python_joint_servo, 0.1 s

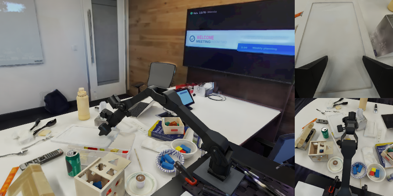R joints 8 150 114 -16 -16 -17, 609 139 140, 54 37 -76, 52 -85 -4, 75. Camera -177 565 659, 68 -66 -34, -69 -73 3
arm.servo_j([0.147, 2.619, 1.984, -0.282, -0.288, -0.291])
arm.gripper.move(0.075)

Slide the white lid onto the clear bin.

arm.servo_j([0.122, 2.559, 1.870, -0.270, -0.301, -0.332])
arm.gripper.move(0.076)
